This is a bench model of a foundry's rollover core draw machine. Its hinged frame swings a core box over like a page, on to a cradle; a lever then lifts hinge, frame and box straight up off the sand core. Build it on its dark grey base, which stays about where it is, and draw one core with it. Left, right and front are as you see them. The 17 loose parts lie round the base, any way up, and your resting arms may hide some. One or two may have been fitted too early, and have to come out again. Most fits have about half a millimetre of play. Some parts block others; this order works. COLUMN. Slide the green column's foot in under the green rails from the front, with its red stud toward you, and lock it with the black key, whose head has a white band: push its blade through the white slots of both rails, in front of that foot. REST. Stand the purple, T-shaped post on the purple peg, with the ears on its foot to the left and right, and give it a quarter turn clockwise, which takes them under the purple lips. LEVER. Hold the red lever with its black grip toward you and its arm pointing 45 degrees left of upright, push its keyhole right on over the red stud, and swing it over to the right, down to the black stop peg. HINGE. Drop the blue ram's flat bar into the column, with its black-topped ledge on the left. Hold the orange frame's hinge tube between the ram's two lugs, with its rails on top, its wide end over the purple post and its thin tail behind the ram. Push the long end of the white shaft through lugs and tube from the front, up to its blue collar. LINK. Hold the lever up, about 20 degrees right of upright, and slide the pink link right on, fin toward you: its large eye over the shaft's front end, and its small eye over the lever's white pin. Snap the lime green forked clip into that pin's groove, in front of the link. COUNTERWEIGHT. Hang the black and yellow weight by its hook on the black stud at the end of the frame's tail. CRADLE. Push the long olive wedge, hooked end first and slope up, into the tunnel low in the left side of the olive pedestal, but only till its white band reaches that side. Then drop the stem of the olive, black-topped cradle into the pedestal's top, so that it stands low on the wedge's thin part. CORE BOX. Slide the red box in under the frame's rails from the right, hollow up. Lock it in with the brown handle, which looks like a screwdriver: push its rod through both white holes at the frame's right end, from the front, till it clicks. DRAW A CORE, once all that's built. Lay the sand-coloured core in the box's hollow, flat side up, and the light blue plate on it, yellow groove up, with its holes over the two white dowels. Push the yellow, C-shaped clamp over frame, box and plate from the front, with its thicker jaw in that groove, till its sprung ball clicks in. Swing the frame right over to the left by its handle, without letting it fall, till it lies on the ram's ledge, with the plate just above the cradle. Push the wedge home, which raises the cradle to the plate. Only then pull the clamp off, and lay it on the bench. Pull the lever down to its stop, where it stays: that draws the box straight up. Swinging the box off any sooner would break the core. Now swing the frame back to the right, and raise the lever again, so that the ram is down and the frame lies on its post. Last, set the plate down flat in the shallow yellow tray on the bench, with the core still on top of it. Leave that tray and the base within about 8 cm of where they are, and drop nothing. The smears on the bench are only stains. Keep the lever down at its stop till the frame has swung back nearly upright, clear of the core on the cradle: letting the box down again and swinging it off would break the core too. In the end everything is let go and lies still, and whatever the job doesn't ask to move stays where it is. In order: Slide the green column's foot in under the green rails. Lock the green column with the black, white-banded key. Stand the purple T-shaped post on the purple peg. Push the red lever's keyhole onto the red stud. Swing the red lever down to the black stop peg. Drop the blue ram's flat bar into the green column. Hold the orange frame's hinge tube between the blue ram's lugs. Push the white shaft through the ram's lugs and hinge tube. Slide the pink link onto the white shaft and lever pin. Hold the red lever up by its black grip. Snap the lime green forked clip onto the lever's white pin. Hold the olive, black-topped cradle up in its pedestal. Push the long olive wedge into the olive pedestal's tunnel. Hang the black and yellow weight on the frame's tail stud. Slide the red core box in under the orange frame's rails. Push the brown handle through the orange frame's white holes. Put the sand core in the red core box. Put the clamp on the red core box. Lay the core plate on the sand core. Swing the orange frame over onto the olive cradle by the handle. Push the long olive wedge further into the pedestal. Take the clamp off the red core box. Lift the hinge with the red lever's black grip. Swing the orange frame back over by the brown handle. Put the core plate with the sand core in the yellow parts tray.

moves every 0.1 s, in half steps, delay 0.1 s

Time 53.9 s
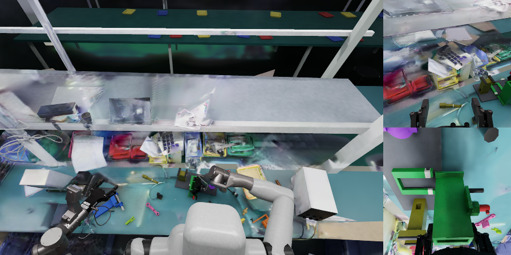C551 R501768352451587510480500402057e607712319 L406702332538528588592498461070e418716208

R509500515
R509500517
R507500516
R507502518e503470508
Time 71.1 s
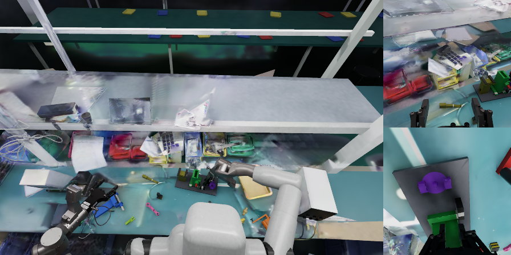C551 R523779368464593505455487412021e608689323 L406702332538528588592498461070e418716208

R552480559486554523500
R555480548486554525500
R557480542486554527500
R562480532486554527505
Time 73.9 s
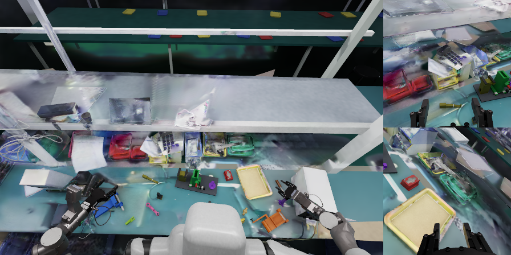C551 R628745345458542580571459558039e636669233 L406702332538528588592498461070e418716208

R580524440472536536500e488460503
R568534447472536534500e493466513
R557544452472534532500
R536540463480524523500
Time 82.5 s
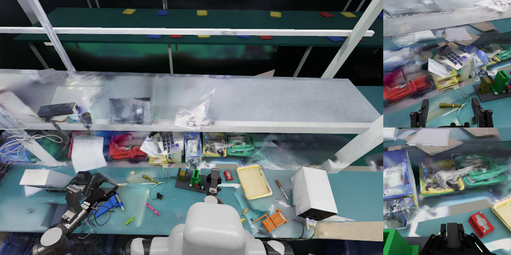C551 R537760371519546587598500478018e580759266 L406702332538528588592498461070e418716208

hold
hold
R500500500500500500514 L518510501501502490500
R500500500500500500508 L538522499503504480500
R497492484500500500506e472504466 L572540499506510466496
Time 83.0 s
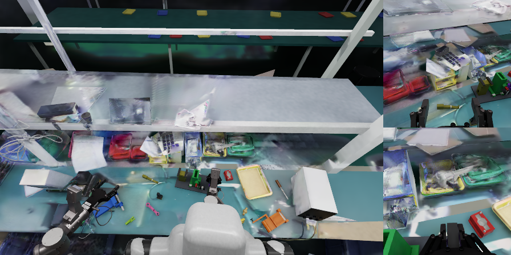C551 R537760371519546587598500479026e578759263 L410704332541525588591492459070e421718207

R494482466e460504449 L596554497509518453500
R493476460496488504500 L614564496508528449493
R498466468498474504500 L620566496508536449495
R516460495498460504500e569490481 L620568498509544455493
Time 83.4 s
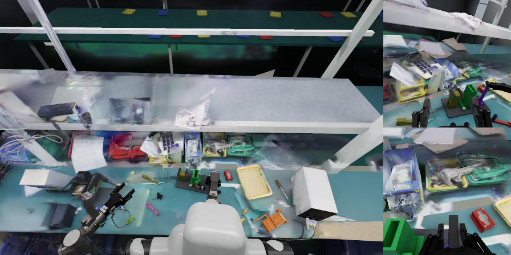C551 R534755365509547588599502489026e580759258 L432716331562503578575467442063e426724208

R523464516496448506500e594482501 L618568498509550463495
R542462529492450507500 L618568498508556473493e424514557
R540470521498474500500 L570540499505534488495e433492539
R533476516506498496500e636432583 L522516498500512496500
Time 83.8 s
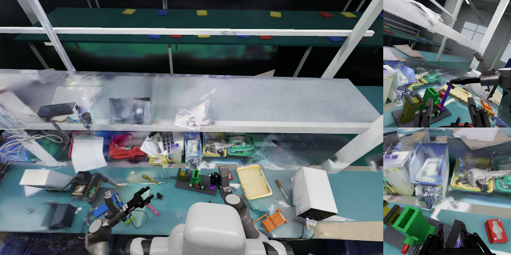C551 R538750368478551583597508521026e599753262 L452727331582485555546460420055e420728214

R508492499e622428580
R527480512498476494500 L548530497506526494500
R535466520486454505500 L594554493512552497500e414510596
R573452535482456505500 L610566496514562503500e399508631
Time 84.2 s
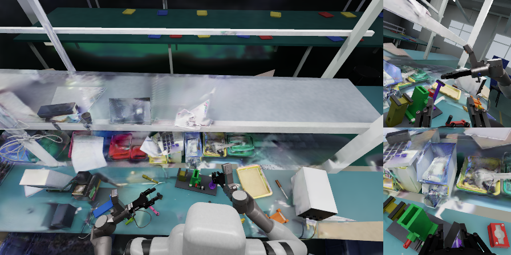C551 R537748367460556573591514539026e621737272 L461732330590481539530463412055e412729224

R601458533475464510500 L606566495515562513492
R622462530471472514500 L602562497517558517492
R639484514479490517500 L596554499524554522492e453498658
R642506498485504519500 L594556497526554530500e467488657
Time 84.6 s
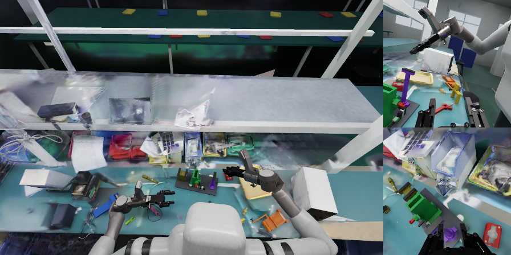C551 R556740371437559550576535555026e636717269 L483745328599490496494477403046e400731252

R630550465493510515500 L590556498527550536495
R617572450499514510500 L588550500529546538500
R597590429503512510500e461574368 L586542500531540538495
R599602421505514512500e448572361 L582540500531538540500
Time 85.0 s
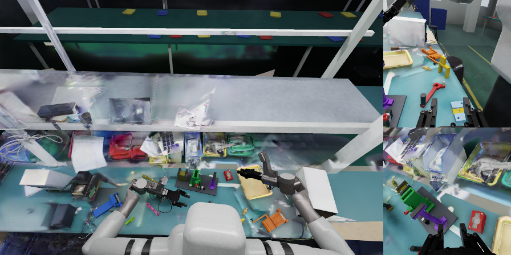C551 R575747364433553553574541553026e639709253 L500759327591523466468489406041e400732278

R570584435500512506500 L582538498533534542500e539496604
R535556457498508502500 L582540498535530544500
R515522483 L580538498535526546500
R506510496 L578536497535524546500
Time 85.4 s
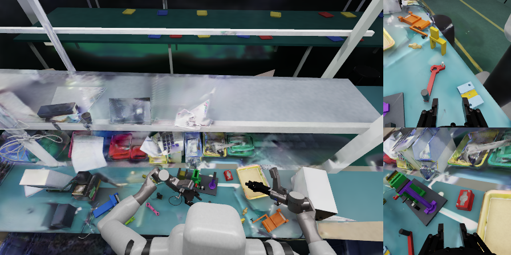C551 R584760354434550557576544549026e633716237 L515769328569560459451496413039e410731298

R504500502 L578534495537522546500e572462609
R504500502 L578538495537520548500e586450612
R504500502 L568538497540518549500
L564534496537514546500
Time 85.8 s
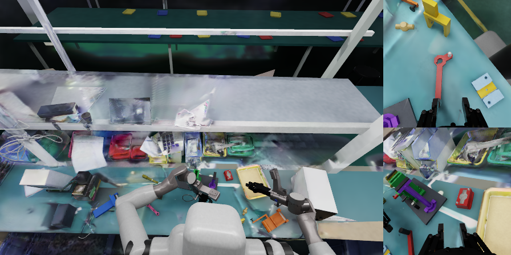C551 R584760354435550557576544549026e633716237 L530778328538588472442500419039e426725317

L548526497526510532500
L536518496518508523500e574444549
L516510501509502513500e538456531
L502502506506502506500
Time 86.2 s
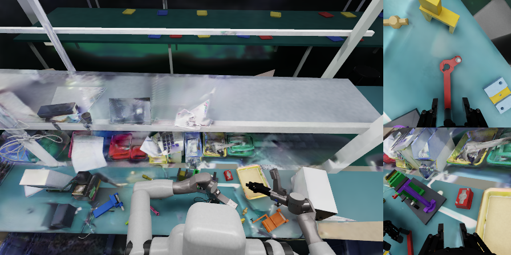C551 R584760354435550557576543549026e633716237 L538781327521596483437500422039e441718328

L498502504
hold
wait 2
L502520498
L508540495
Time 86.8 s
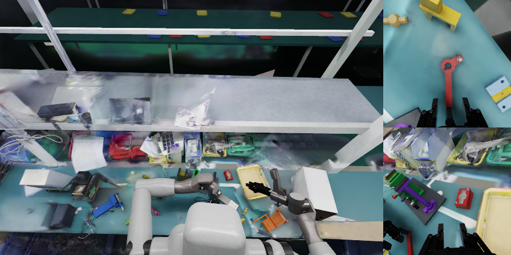C551 R585760354435550557576543549026e633716237 L538783328521597485438501422039e443717328

L509556489
L511562487e516504501
L511556487e516496505
L506546494
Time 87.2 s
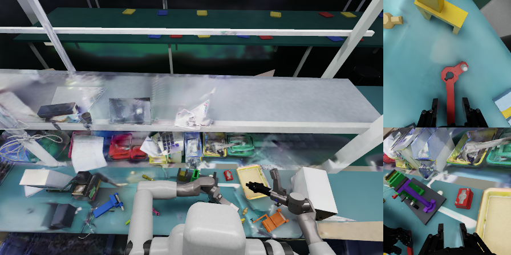C551 R585760354435550557576543549026e633716237 L540794326521597484438501422039e445720328

L504524496498500502461
L502510494498500500461
L502502498500500500474
L500500496500500500487
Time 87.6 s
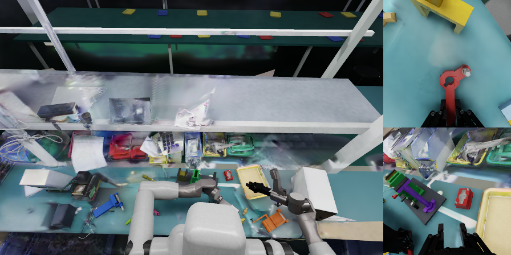C551 R585760355435550557576543549026e633716237 L541797326520597484438500422013e447720328

L500500496498500500487
L500500498498500500487
hold
hold
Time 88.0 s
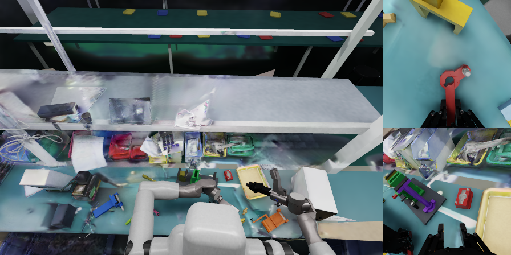C551 R585760355435550557576543549026e633717237 L541797325520597484438500421013e446720328

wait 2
R482496499494500504500 L500480500
R464492497489500509500 L500462500
R423482491481498517500 L501452514511508485490
R397476489474500524500 L498456526518516471490e434474499
R379470484470498528500 L486474531523522462490e406486480
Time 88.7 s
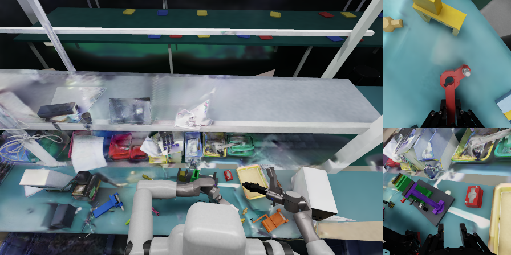C551 R573758353431550551571558539026e633719241 L541789327529595487434510425013e439718327

R373466485468498530500 L476490536529526458490
R371466485468498530500 L465498522529524456490
R369466485468498530500 L459498515529520456490
R369466485466498530505e493528567 L448496506529514456490
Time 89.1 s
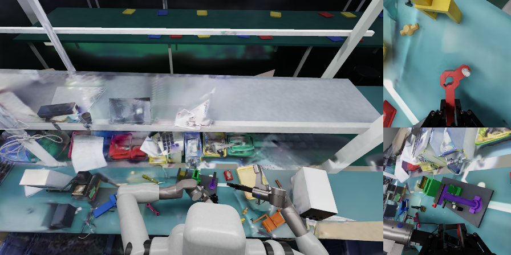C551 R548753350421546540556580520026e631726250 L537787334558581501432549445013e419717318

R371464485466498530505e485534569 L442496502529510456490
R379466484470498526500 L430494497531502456490
R385466486474498526500 L421490495531494456490e414496390
R411472488481498521500 L415488490531480462490e428494389
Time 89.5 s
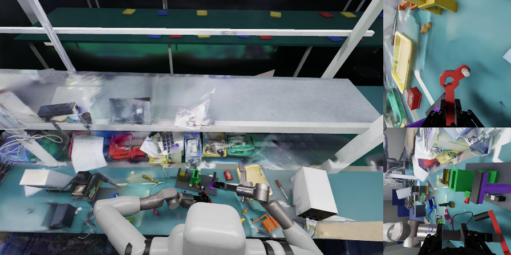C551 R524747348413538531540592498030e627733261 L524784336582555516453581464013e400715300

R437478490487498515500 L415482494530468468490
R470488494493498509500 L428478497531462480490
R488494497 L436480502531456490490
Re490510499 L452476507532456502490
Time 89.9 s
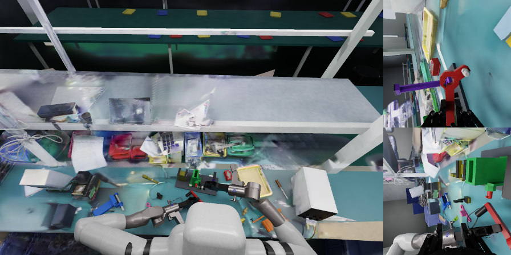C551 R517745347410534529533594493030e622738265 L509778338580532551476595478013e391715285

R496498496e490510497 L461478513533458512490
L477472520535464520490
L486474523536468526490e522548498
L492474529534474532490e527544510
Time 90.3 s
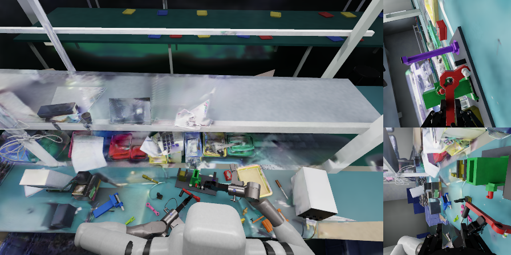C551 R516745347410533528533594493030e621739265 L501774344557525578464593496013e393719283

L493476537533478538490
L501474540531488540490
L503474540529494540490e519518521
L502480532522498531490e510516499
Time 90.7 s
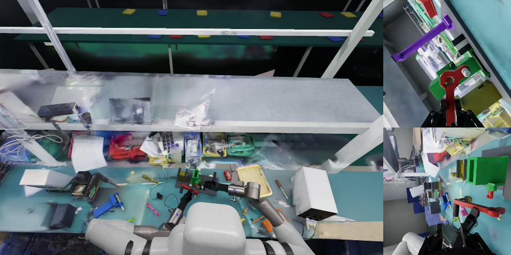C551 R516745347410534528533594493030e621740265 L500769351541520589438577512013e398725287

Re490510497 L500490524514498521490
Re490510497 L501494514507498510490
L502494506
L502494502
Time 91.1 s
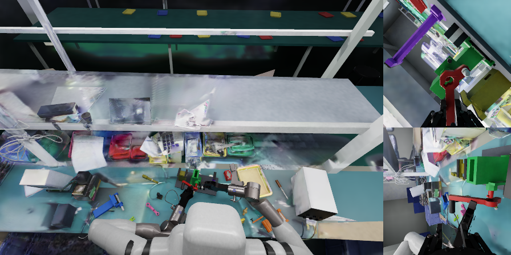C551 R516745347410533528533594493030e620740265 L500769354538519590431571515013e399727287

L500494502
L500494502
L502494502
L502496502
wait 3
L502498502
L502496504
L502498506
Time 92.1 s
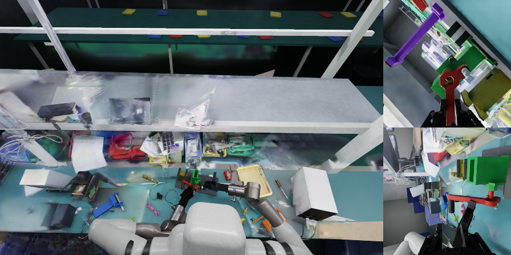C551 R516745347410533528533594493030e620741264 L500768355538518591431571515013e399727287

L503500508
L503500508e499506488
L503500510e499508486
L501502512
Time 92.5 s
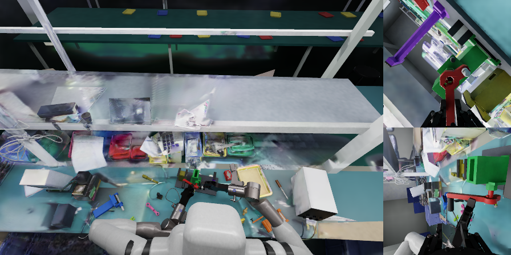C551 R516745347410533528533594493030e620741264 L501767356538518591431571515013e400728287

L503502518
L503500520
L506498522
L503500514
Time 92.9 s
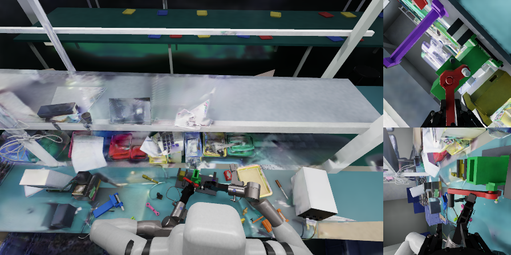C551 R516745347410533528533594493030e620741264 L501768360538519591431571514013e400729287

L500500506e499504492
Le499504490
hold
hold
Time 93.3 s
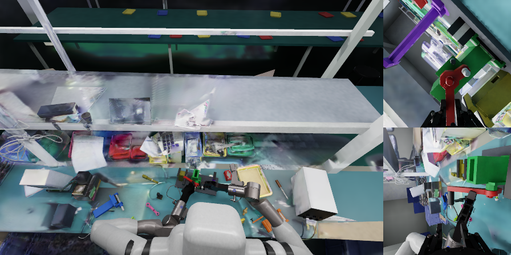C551 R516745347410533528533594493030e620741264 L502768360538518591431571515013e401729287

hold
L502498500503500510490
L504496500503500520490
L510492499506500536490
L514490499509500549490
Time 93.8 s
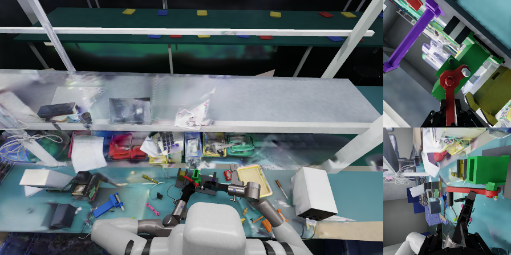C551 R516745347410533528533594493030e620741264 L503767360536521591421559518013e402730289

L516492499510500551490
L518492497510500551490
L514494497509498539490e526528502
L510496499506500526490e519528491
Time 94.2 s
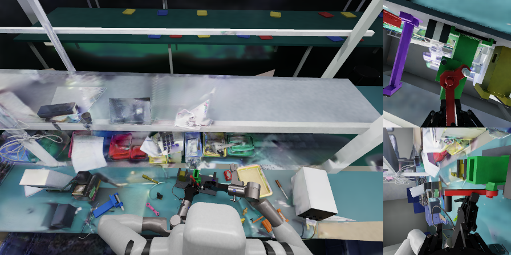C551 R516745347410533528533594493030e620741264 L506765360527525593406525521013e406732292

L504500500501498512490
hold
hold
hold
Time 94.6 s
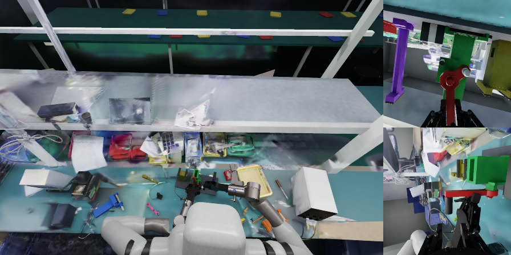C551 R516745347410533528533594493030e619741265 L506765360525526593404521520013e408735291

hold
R478508508
R459514515
R437518520
R430520525498500500500
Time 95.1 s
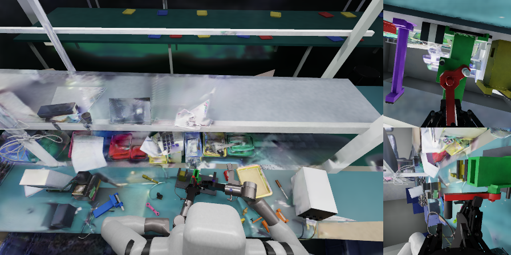C551 R510748350410534528534594493030e615745268 L506765360525526593404521520013e408735291

R437518518
R449512516e449528520
R472508508498500502471e468518506
R488500501498500502471
